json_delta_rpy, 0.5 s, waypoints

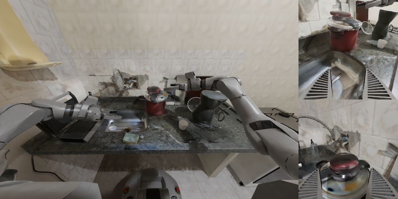R 562 -141 283, 55 77 -31, 81 -59 -2, 119. L 350 252 159, 50 -70 -51, -78 -62 10, 84. Base. Camera -112 27 548, 87 0 -50, 0 -100 0

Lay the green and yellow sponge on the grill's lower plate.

{"right": {"position": {"x": 0.4, "y": -0.1, "z": -0.7}, "rotation": {"roll": 0.3, "pitch": -0.1, "yaw": 0.1}, "grip": 1.00}, "left": {"position": {"x": -38.8, "y": -51.2, "z": -52.6}, "rotation": {"roll": 8.9, "pitch": 3.9, "yaw": -23.9}, "grip": 0.73}, "base": {"forward": -0.5, "left": 0.5, "turn_left": -0.1}}
